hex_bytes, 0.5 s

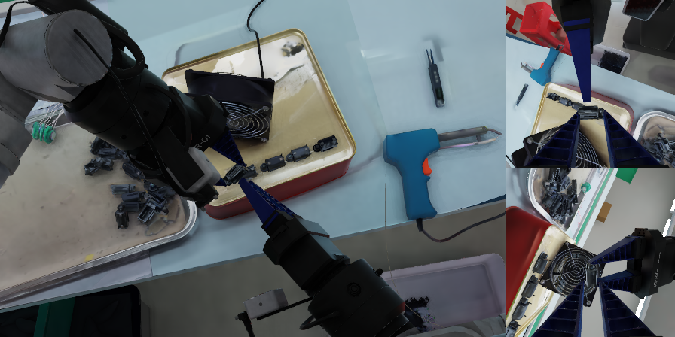R -6 704 223, -67 18 72, -40 -90 -15, 22. L -29 703 242, 61 77 -19, -70 41 -58, 32. Camera 855, 0 94 33, 100 0 0

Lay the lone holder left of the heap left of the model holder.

7FF801878800800800CAE800800800800800800CA2
